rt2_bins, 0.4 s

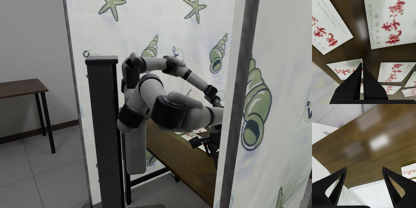R 342 -214 80, -2 -1 -100, 2 100 -1, 89. L 531 194 22, 3 8 -100, -99 -15 -4, 3. Base. Camera -23 -947 616, 15 93 -34, 99 -16 0

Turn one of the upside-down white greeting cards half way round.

0 128 128 128 128 128 128 3 133 122 130 128 126 129 250 128 128 128
